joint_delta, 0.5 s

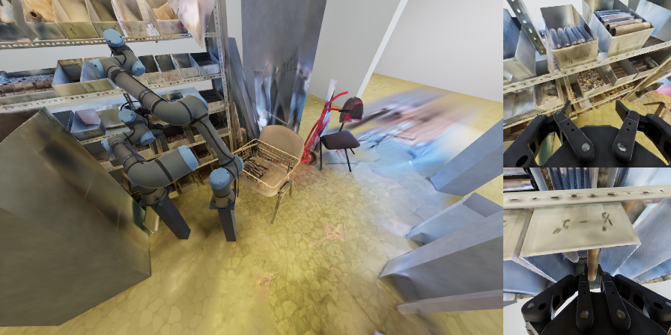R joints -25 -122 -32 -67 69 204, 558 423 801, 62 49 -61, -55 83 11, 19. L joints -40 -37 -145 -48 63 28, 374 292 475, 71 15 -69, 21 -98 0, 88. Camera -583 -447 1065, 71 3 -70, 4 -100 0

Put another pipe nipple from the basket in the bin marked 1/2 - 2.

R500500498502499501514
